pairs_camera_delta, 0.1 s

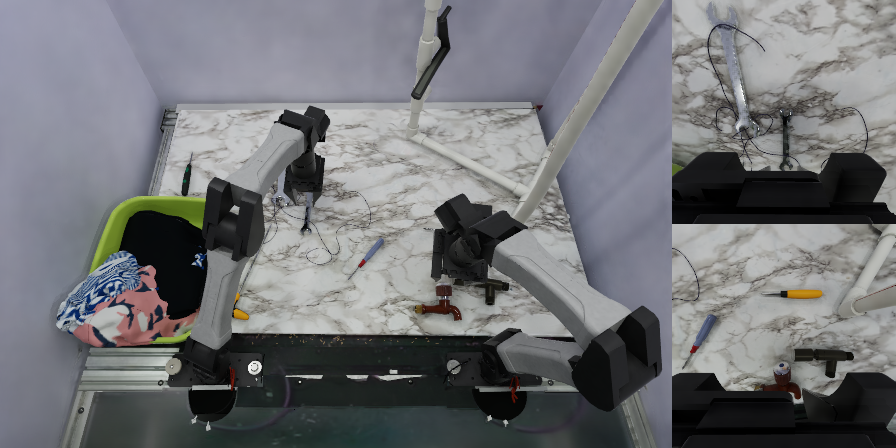R 253 124 906, 4 24 97, 99 11 -7, 60. L -79 -55 1037, 0 40 92, 100 6 -3, 41. Camera 948, 0 -49 -87

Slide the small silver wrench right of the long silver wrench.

R: position x=+0 y=+0 z=+0 rotation rx=-0.1 ry=+0.0 rz=+0.0 grip=+1 | L: position x=+3 y=+16 z=+38 rotation rx=+0.1 ry=-0.4 rz=-0.2 grip=-1
